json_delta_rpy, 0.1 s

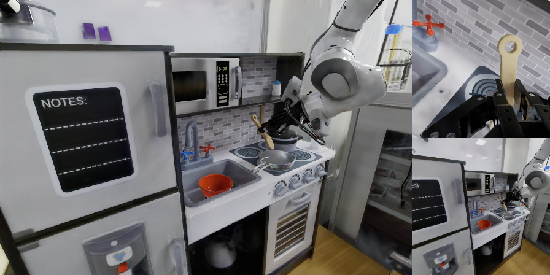R 625 -202 117, 84 22 -49, 41 -85 32, 17. Camera 155 340 325, 80 -51 -32, -55 -83 -4

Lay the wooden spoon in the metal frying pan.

{"arm": {"position": {"x": -7.5, "y": 1.4, "z": -1.9}, "rotation": {"roll": -4.0, "pitch": 4.0, "yaw": 4.5}, "grip": 0.00}}
